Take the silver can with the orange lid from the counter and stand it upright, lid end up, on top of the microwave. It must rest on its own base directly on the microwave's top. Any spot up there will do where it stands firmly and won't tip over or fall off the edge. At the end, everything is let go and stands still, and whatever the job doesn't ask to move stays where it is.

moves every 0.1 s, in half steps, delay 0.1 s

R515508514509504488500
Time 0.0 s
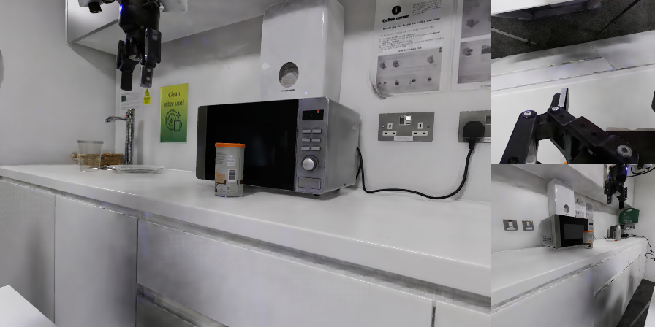C503 R443478396495600502428494570088e389417289

R529516531517508476500
R540522542525512463500
R547526542527514455500
R552526537530516452500
R555524534530516452500
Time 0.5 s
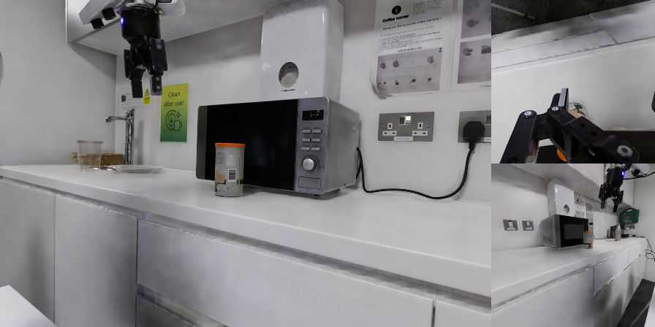C503 R447481404509599514431496572088e386419288

R557524532530518452500
R559524533530518452500
R561524533530518452500
R561522533530518452500
R561522533530518452500
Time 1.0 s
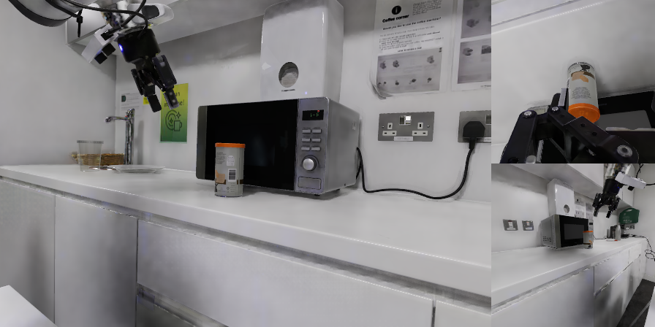C503 R456486413537588531437499577088e377424287

R561522533530516452500
R545514518520512464500
R543514516519512468500
R539508517519510470500
R538508519518510472500
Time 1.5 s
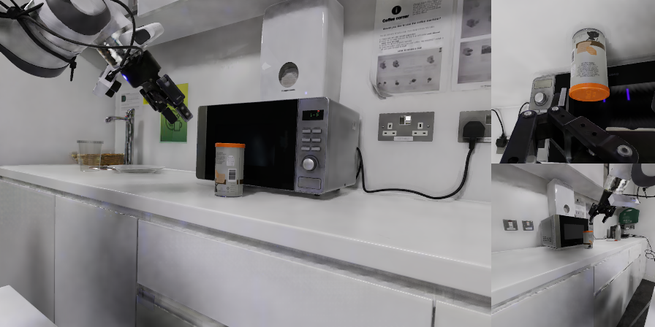C503 R464490419558571540443501582088e368426295

R530506512512508478500
R528506512511508482500
R524504511511506482500
R523504513511506482500
R524506511509506484500
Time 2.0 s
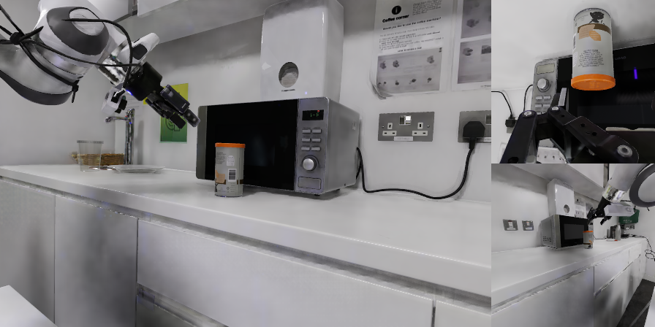C503 R469492422568560543446500584088e361428305

R525504509509506484500
R523504508509506484500
R519502507508504486500
R515500504505504489500
R510496501505502491500
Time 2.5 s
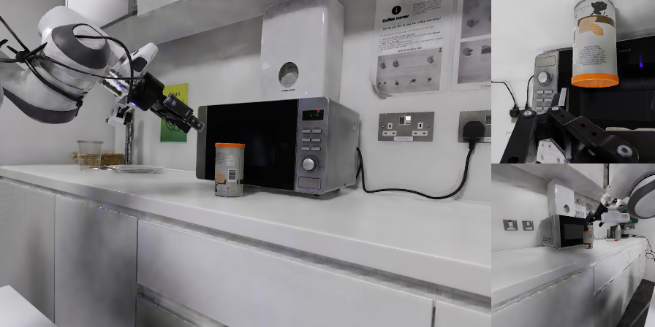C503 R472494423572553544448500586088e357430313

R506494500504502495500
R504494499
R504494499
R504496499
R504496499
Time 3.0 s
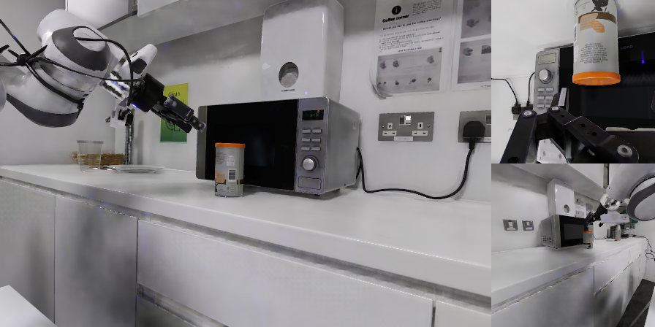C503 R472494424574551544449499586088e355432315

hold
hold
hold
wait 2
R520518512
R540536521
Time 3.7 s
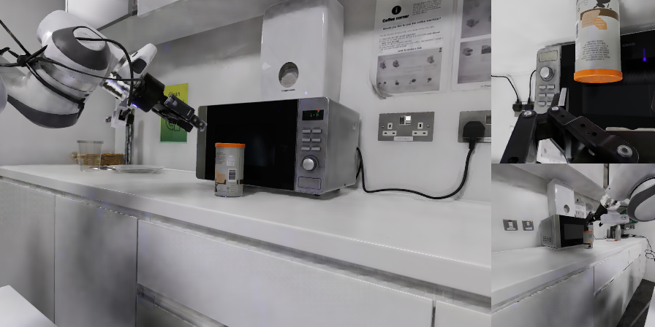C503 R473493424575550544450500586088e355432318

R558554530
R569566537
R557554541
R550546545500498506500
R539536546500498506500
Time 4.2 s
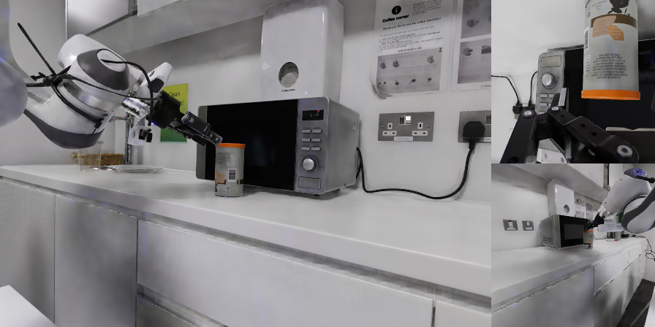C503 R483502426576548543450502587088e357431337

R534532543500498506500
R527524537
R522518533
R519514530
R515510527
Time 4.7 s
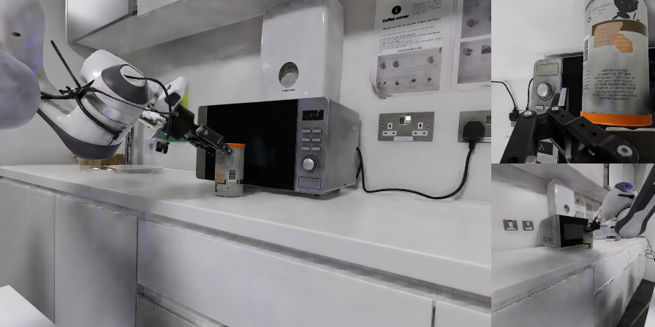C503 R489508430576549542450502587088e363431351

R515508527
R514506525
R514506525
R514506525
R509504521
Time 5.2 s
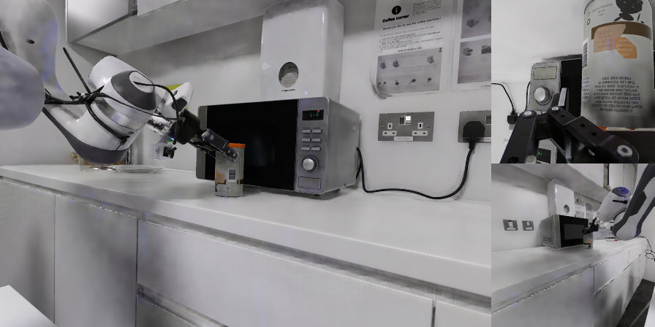C503 R492510432576550542450502587088e366431356

R505500518
R502496517
R500496516
R500496516
R500496515
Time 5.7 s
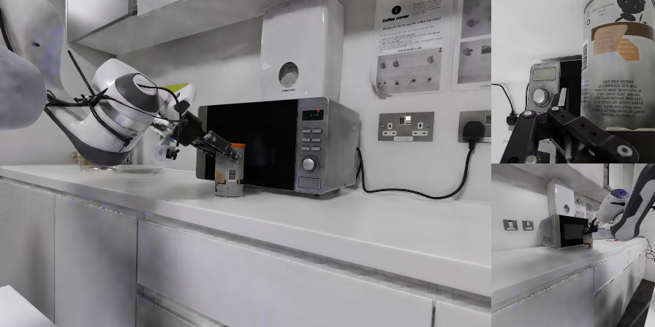C503 R493511433576550542450502587088e367431358

R501496513
R502498509
R501498504
R500500500
hold
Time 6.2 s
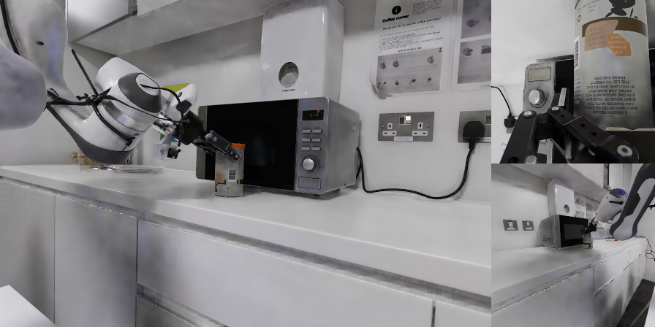C503 R493510435575550544450499586088e369430358

hold
hold
hold
hold
hold
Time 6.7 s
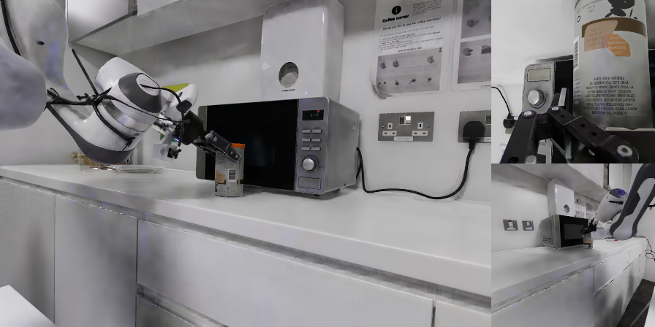C503 R493510435574551544449500586088e369430358

hold
hold
R501498496501500498460
R501498496501500498460
R501498496501500498460
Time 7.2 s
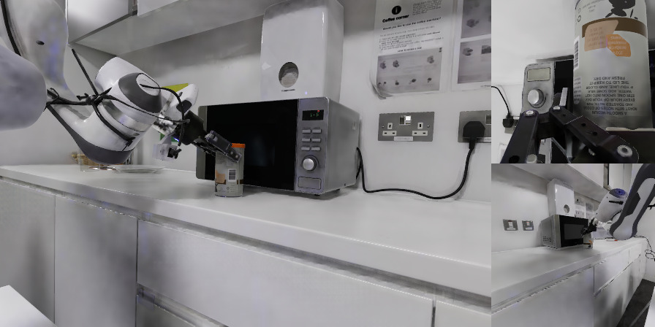C503 R493510435574551544449500586086e369430358

R501498496501500498460
R501498498501500498460
R501498498501500498460
R501498498501500498460
hold
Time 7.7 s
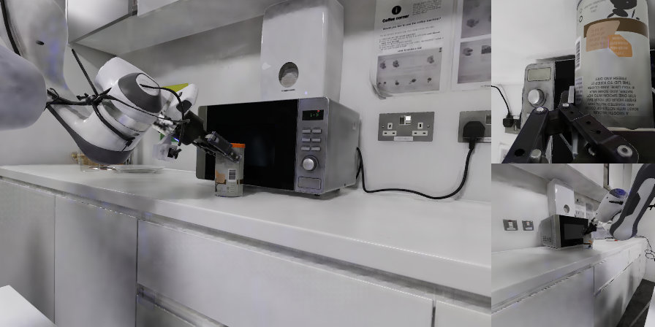C503 R493510435574550544449500586073e369430358

hold
hold
hold
R499478502
R499456502
R499422504502498501490
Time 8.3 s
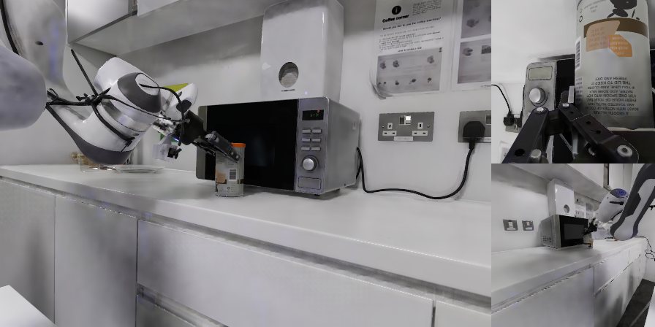C503 R493509434575549544449501586073e369430356

R498402501499496502490
R495384503496486505490
R495376505495478509490
R498372508495472511490
R501376511492468512490
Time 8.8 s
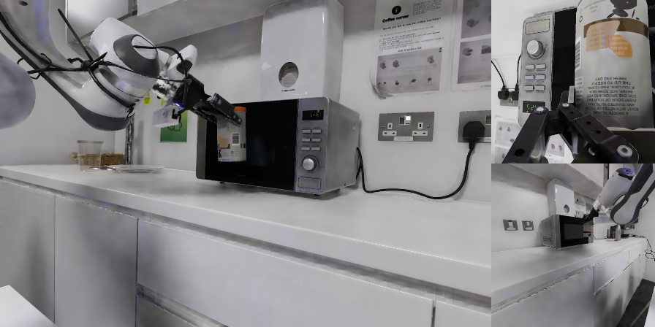C503 R493485434574544550444501583073e370422339

R503380518491466512490
R506380522491466512490
R509376527489466509490
R510372530490466508490
R514368533490464506490
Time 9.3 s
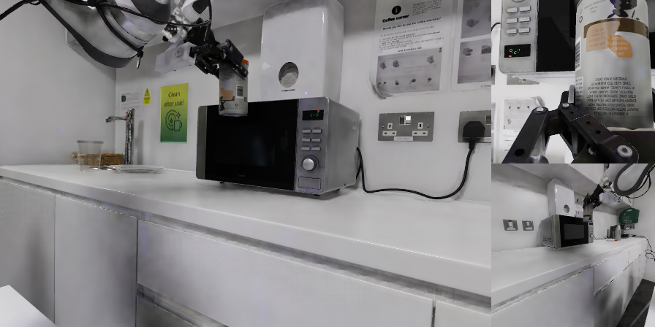C503 R493456435561546564428499570073e387412310

R515366535491464504490
R512412530491476504490
R508458525491486504490
R503496519491492504490
R502514515490496506490
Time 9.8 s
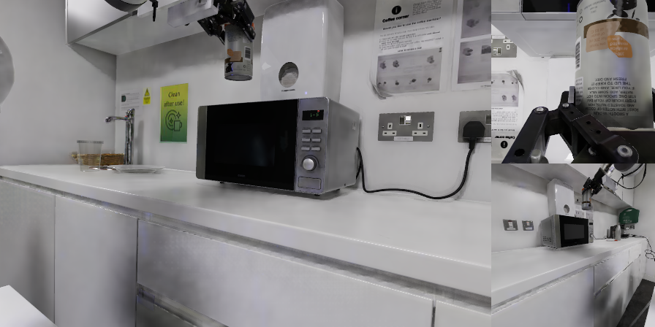C503 R495435438551546573418499557073e402411296

R505516514490498506490
R507514512493498504490
R505508512495498503490
R504504507
R503502503
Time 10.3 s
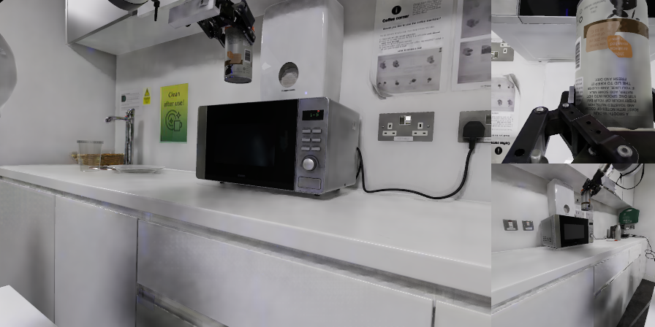C503 R495437439549549572417500556073e404410297

hold
hold
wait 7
R515498523
R530496548
R539494556
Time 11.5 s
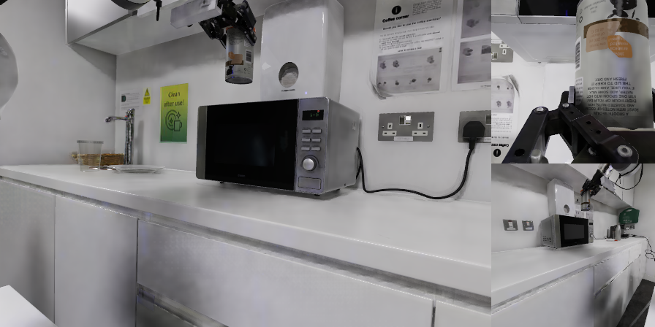C503 R496437440549550572417500556073e405410298

R552494576
R561496589
R566494599
R554494581
R555494586
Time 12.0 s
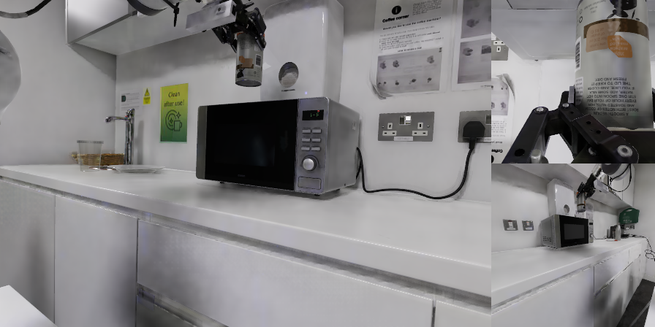C503 R503437450548551571417500556073e412407309

R559492587
R563492594
R553492579
R556500582
R558502584
